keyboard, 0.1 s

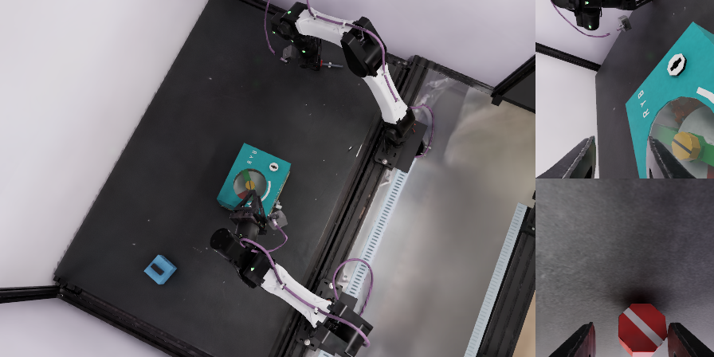R 172 1342 703, 41 91 -5, 9 1 100, 38. L -30 1159 209, 18 30 94, 38 86 -35, 27. Camera 1369, 0 98 22, 100 0 0

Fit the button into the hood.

L> x1
